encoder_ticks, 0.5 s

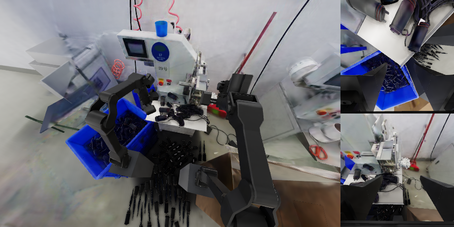R joints 1 70 75 -44 1 1, 356 -227 278, 77 0 -64, 0 -100 0, 86. L joints -9 106 89 -73 2 42, 339 169 103, -1 -4 -100, -78 -62 3, 61. Camera -23 -58 664, 53 11 -84, 20 -98 0
2055,2849,2900,1546,2056,2056,86,1943,3255,3059,1221,2073,2529,61

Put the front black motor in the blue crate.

2055,2849,2900,1546,2056,2056,86,1791,3333,3135,1193,2079,2571,62
